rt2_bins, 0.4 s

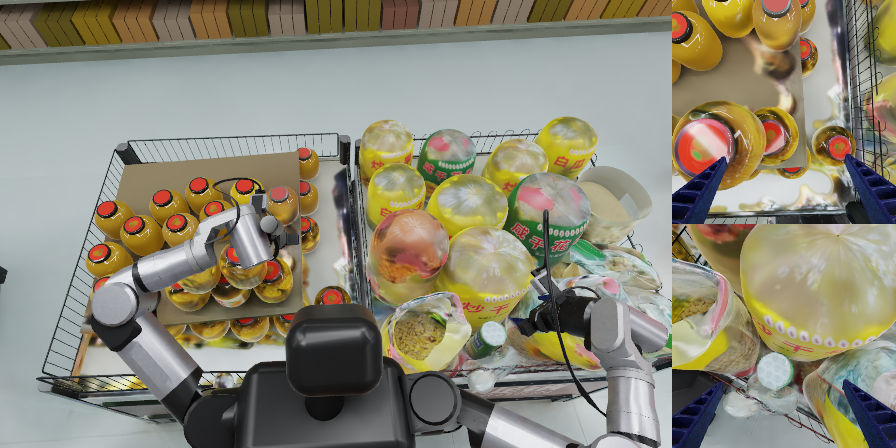R 234 -522 405, 48 25 -84, 48 -88 1, 103. L 434 137 479, 50 0 -87, -1 -100 0, 102. Camera -101 -34 1408, 53 -1 -85, -5 -100 -2

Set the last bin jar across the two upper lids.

0 128 128 128 128 128 128 0 141 67 16 130 145 100 0
